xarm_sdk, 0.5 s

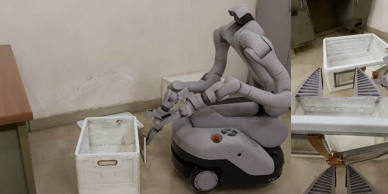R 494 -43 212, 44 1 -90, 4 -100 0, 25. L 427 189 464, 83 -15 -53, -19 -98 -1, 79. Base. Camera 631 1651 1133, -7 -94 -34, -100 7 0
right.set_servo_cartesian([493.6, -43.0, 211.9, 179.8, -26.1, 2.2])
right.set_gripper_position(176)
left.set_servo_cartesian([427.4, 188.8, 464.4, -178.8, -58.0, -11.9])
left.set_gripper_position(558)
base.move(0.0, 0.0, 0.0)

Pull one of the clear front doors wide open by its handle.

right.set_servo_cartesian([472.1, -50.8, 209.9, 180.1, -26.2, 12.5])
right.set_gripper_position(85)
left.set_servo_cartesian([438.7, 150.7, 417.1, -179.4, -52.3, -17.6])
left.set_gripper_position(565)
